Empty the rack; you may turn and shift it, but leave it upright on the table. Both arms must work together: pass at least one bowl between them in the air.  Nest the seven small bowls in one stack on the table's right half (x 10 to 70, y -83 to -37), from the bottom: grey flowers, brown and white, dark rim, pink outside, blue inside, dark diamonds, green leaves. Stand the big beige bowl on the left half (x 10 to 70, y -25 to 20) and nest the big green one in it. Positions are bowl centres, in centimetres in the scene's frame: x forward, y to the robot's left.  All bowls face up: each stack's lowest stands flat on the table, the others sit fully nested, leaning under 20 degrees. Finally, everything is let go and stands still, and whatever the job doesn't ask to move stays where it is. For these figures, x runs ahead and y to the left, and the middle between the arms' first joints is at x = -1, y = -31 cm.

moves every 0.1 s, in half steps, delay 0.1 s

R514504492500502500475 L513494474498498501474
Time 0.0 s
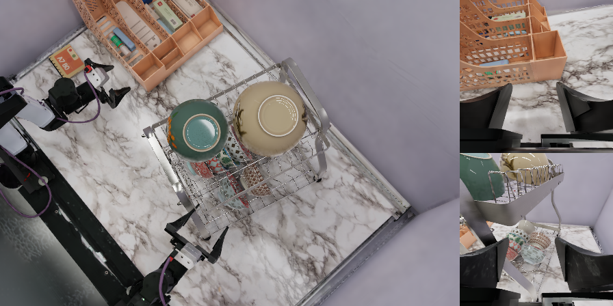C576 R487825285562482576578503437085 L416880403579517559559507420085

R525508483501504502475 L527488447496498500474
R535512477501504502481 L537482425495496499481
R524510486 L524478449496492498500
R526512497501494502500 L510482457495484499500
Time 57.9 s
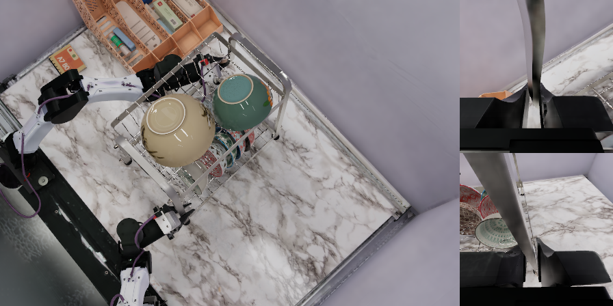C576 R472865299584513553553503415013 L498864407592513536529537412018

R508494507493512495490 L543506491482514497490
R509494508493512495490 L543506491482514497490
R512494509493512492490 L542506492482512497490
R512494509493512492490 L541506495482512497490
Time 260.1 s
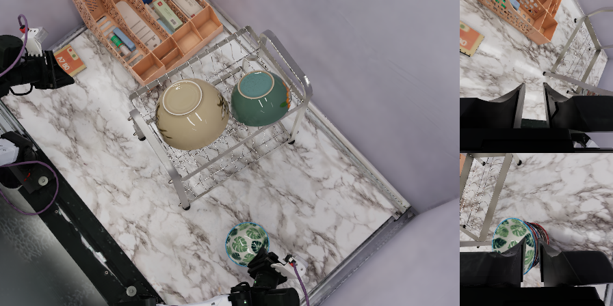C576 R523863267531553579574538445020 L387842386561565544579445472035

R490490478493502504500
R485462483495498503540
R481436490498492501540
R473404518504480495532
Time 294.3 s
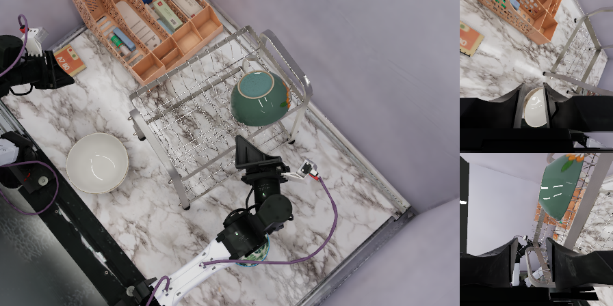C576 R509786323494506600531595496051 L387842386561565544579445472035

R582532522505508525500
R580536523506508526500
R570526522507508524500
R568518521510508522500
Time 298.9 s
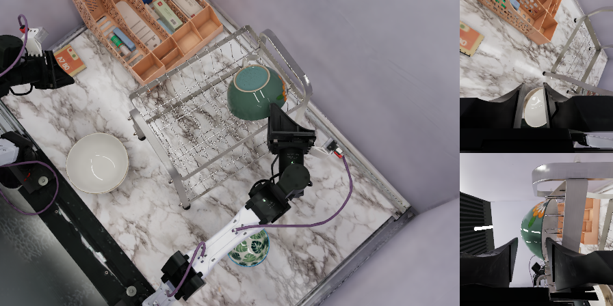C576 R527795344503500600499600500051 L387842386561565544579445472035

R502508499
R503508498
R502508499
R502506499
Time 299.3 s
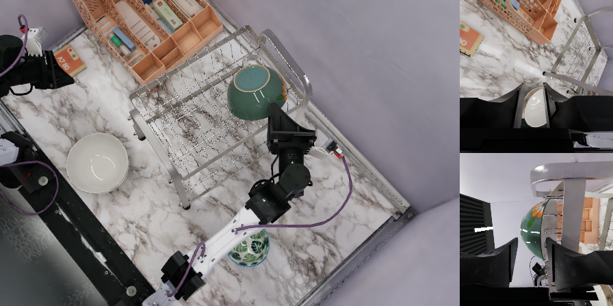C576 R527795344504501600498600499051 L387842386561565544579445472035

R498506501
hold
hold
hold
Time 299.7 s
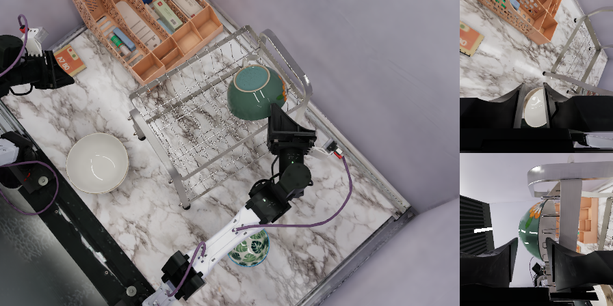C576 R527796344504502600498600498051 L387842386561565544579445472035

hold
R498494504
R496490509
R494482510503500498500
R492476509506500499500
R487466510511500496500
R484452509517500493500
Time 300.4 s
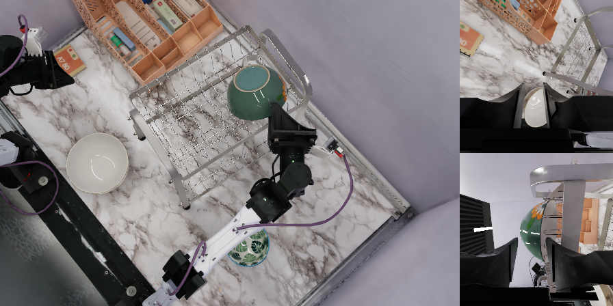C576 R527795345503501600499600499051 L387842386561565544579445472035

R483442510523500491500
R478440510528500493500
R476448514528500500500
R476456514525500504500
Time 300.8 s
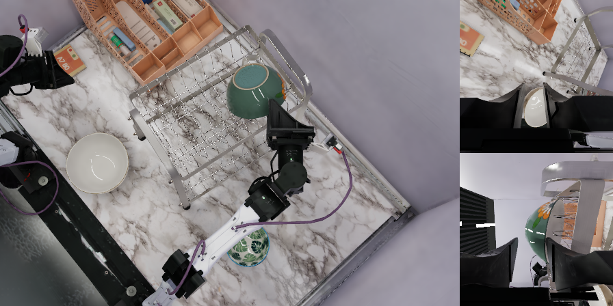C576 R526791346502494600502600505051 L387842386561565544579445472035

R481464511520502507500
R484464505516504504500
R488466500513504502500
R490470499512504500500
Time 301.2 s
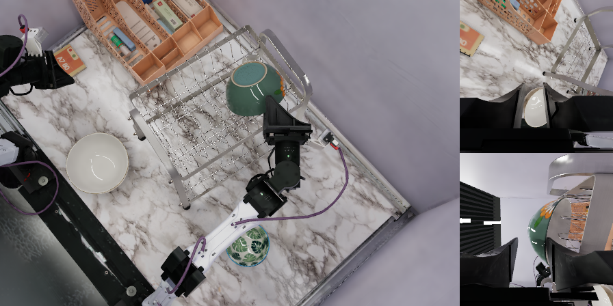C576 R524790348502489599499599511051 L387842386561565544579445472035

R489470497509504499500
R489470497509504499500
R491472496508504498500
R490472494506502499500
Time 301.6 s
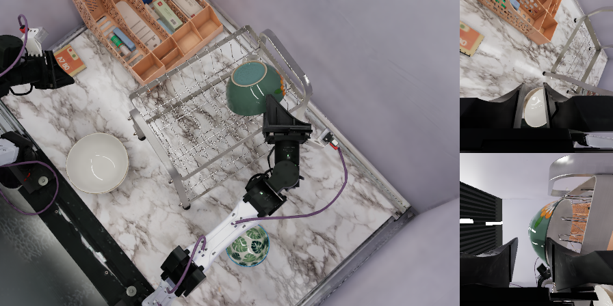C576 R524790348503487599498599513051 L387842386561565544579445472035

R489474493505500497500
R491476492
R491480492
R495484491
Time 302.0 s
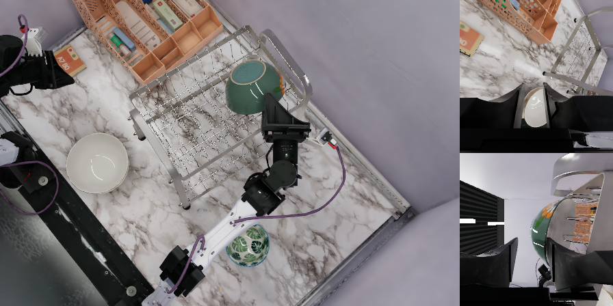C576 R523788349503485599498599515051 L387842386561565544579445472035

R500490493
R504496495
R505502497
R503502498
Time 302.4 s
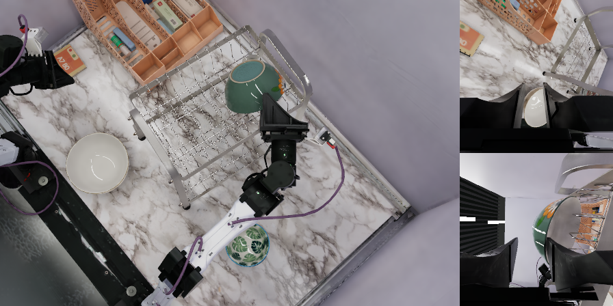C576 R522786348503484599499599516051 L387842386561565544579445472035

hold
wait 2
R493490504515500498483
R484480509530498496483
R483484515536498502460
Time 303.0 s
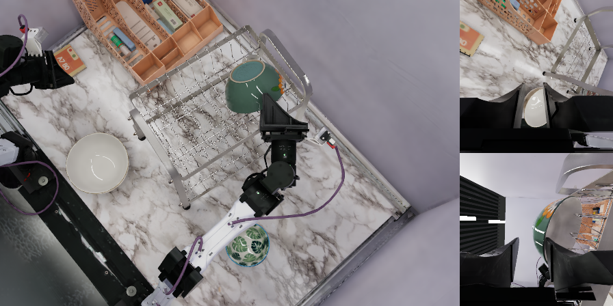C576 R522786348502482598499598518041 L387842386561565544579445472035

R486490520535498508465
R493502527527498514474
R509522532518500519500
R516528532511502519500
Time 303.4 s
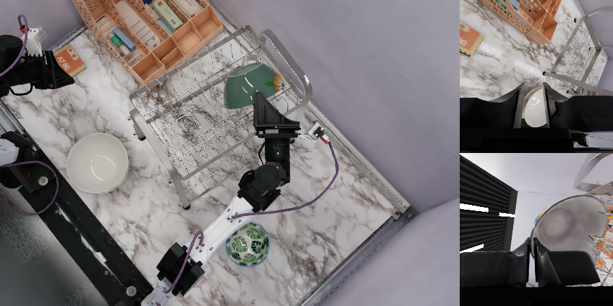C576 R517782349499468595499595532005 L387842386561565544579445472035

R519520528507504517500
R514510524504504514497
R513502522503504512497
R512488521503506512497
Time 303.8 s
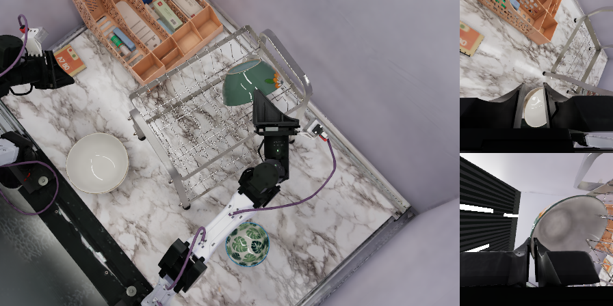C576 R517783351499465594495594534005 L387842386561565544579445472035

R509474520503508510497
R504458514503510510497
R500442507504514507497
R487428486504516502497
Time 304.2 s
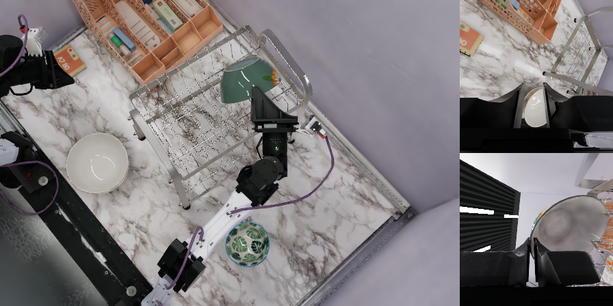C576 R517782352500467594493594533005 L387842386561565544579445472035

R471408466503516498497
R451384443505514493497
R434362427508512486497
R444384440509510488497
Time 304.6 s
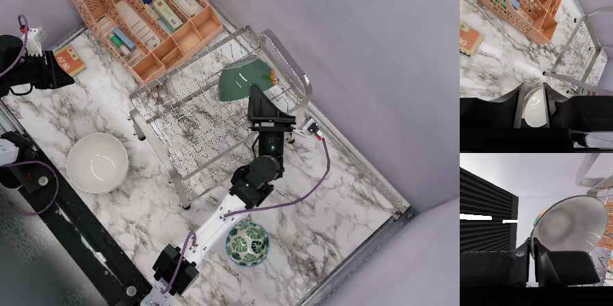C576 R514776350504472596492596528005 L387842386561565544579445472035

R467424464508510491497
R494470490503508498496
R512500509500508504497
R514506513500508504497
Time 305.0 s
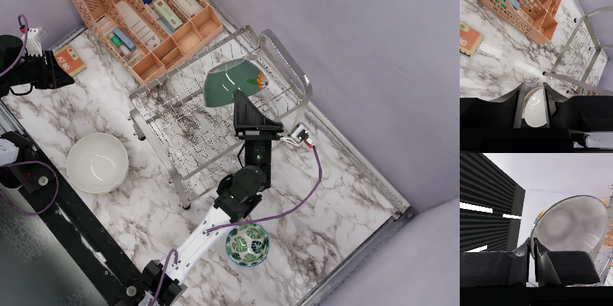C576 R507763343503468595498595532005 L387842386561565544579445472035

R512500509502506503497
R511498507504506502496
R510498506504504502497
R507498505
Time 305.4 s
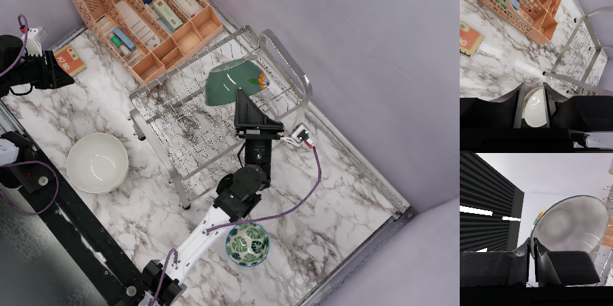C576 R508764344505469595498595531005 L387842386561565544579445472035

R505498504
R501496502
R496492498
R494488494
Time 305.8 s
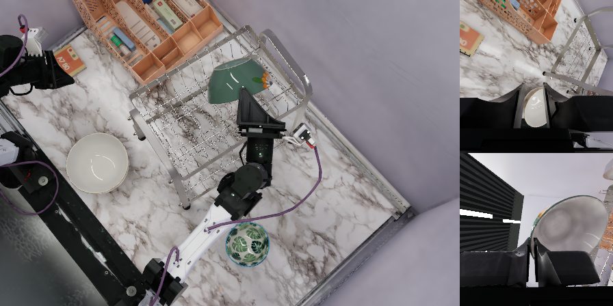C576 R509766345507470595497595531005 L387842386561565544579445472035

R492484493
R492484493
R493486495
R493490495
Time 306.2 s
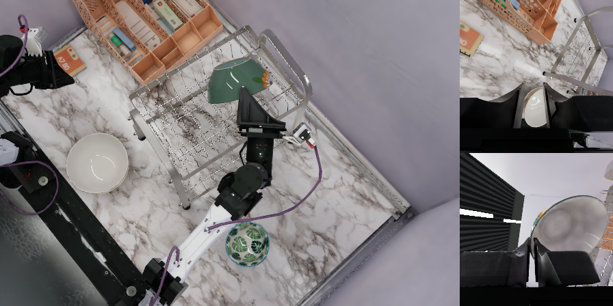C576 R509765345507469595497595532005 L387842386561565544579445472035

R495494496
hold
hold
hold
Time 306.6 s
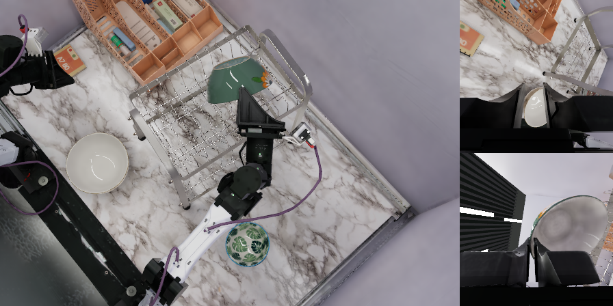C576 R509764344507468594497594533005 L387842386561565544579445472035

R469494502497498488497
R440486505497496479497
R412478507495496468497
R419476501496496472497
R412468489495496468497
R409458479498496464497
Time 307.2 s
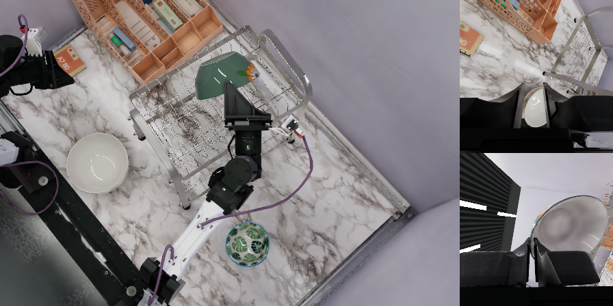C576 R500765349500470595504595530005 L387842386561565544579445472035

R399458478497496460497
R416462479499498466497
R410468481499496466497
R410476481499494463497
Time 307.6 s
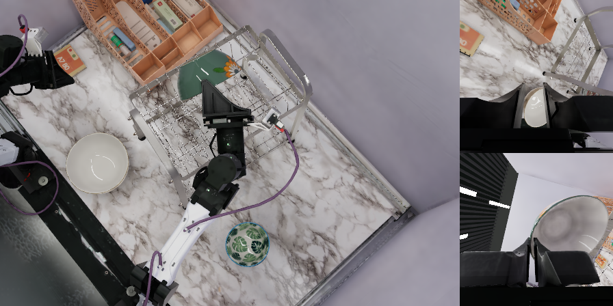C576 R488760348493470595517594530005 L387842386561565544579445472035

R405482484498494462497
R421486483498496469497
R416484479499494466497
R414484476500494465497
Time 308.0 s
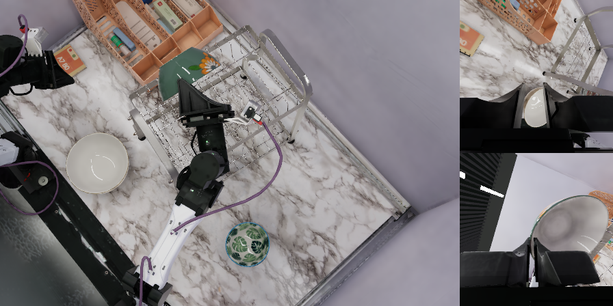C576 R475759348485472595528591531005 L387842386561565544579445472035

R404484475502492460497
R419484476501494467497
R415486473503492466497
R416488470505492465497
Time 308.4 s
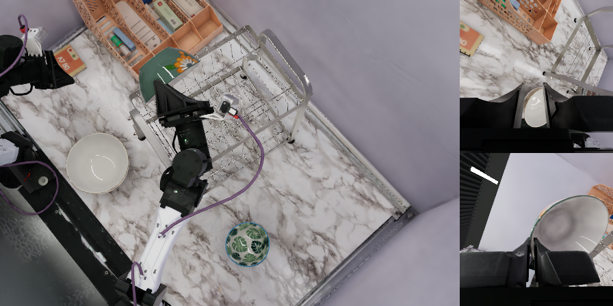C576 R463758348477475594537587532005 L387842386561565544579445472035

R408492470505490460497
R422494474504492467497
R421496472504490467497
R422500469505490465497
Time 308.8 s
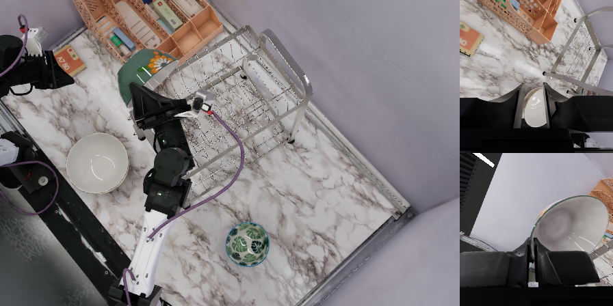C576 R450757346469477592546581536005 L387842386561565544579445472035

R412502468507488461497
R425500470506490466497
R423502466508490465497
R424506465508490463497
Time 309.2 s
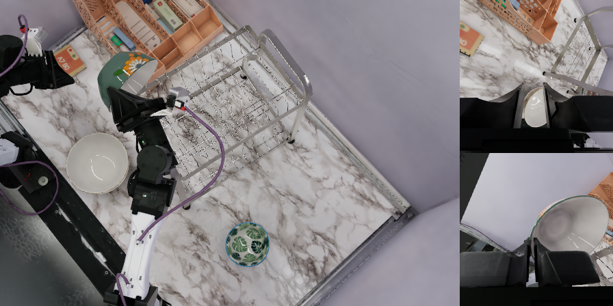C576 R438759345460481590553575540005 L387842386561565544579445472035

R416512463509488460497
R434510469507490468497
R437520472506492466497
R441530474504492463497
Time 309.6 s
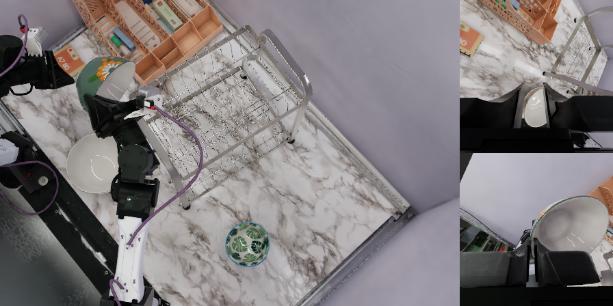C576 R425761342450485586558567546005 L387842386561565544579445472035

R432538475504492459497
R425552474500488456497
R427560473499488454497
R439560475500490456497
